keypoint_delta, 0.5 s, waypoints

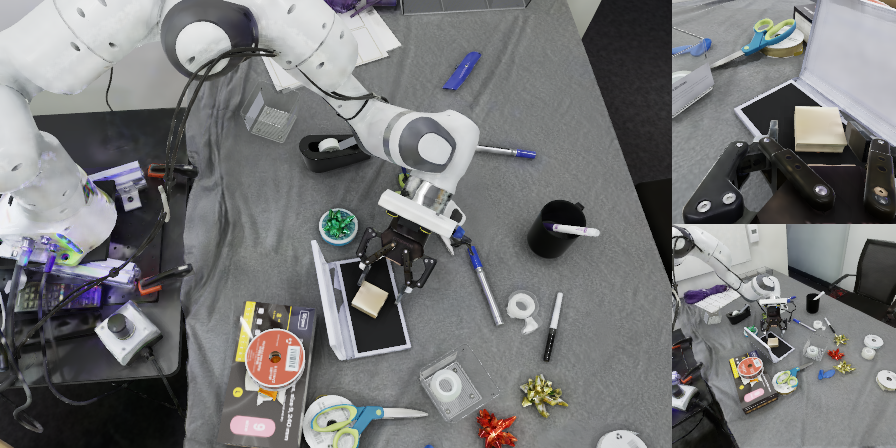R 81 1007 369, -43 48 -76, -87 0 49, 72. Camera 1046, 0 89 45, 100 0 0

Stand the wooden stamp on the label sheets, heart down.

R466454449538595585548595586
